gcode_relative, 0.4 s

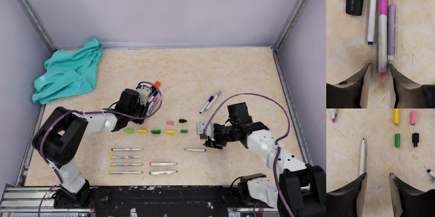R 208 -163 75, 16 75 -64, 97 -1 22, 38. L 353 93 18, 61 -35 -71, -49 -87 0, 27. Camera -156 -26 969, 49 2 -87, 0 -100 -3

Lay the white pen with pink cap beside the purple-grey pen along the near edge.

T1 G91 G1 X0.0 Y0.0 Z0.0 A0.0 B0.0 C0.0 S38.5
T2 G91 G1 X0.5 Y-0.1 Z1.3 A0.1 B-0.2 C-0.1 S0.0
